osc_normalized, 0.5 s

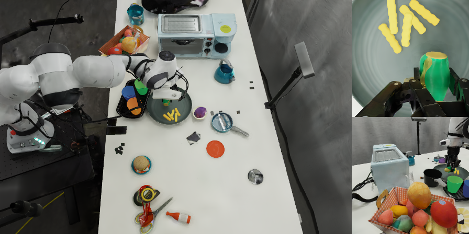R 663 -45 60, -3 -2 -100, -90 44 2, 41. Camera 447 -711 1207, 17 42 -89, 93 -36 1

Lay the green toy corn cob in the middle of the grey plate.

[0.000, 0.003, -0.108, 0.009, 0.005, -0.009, 0.96]
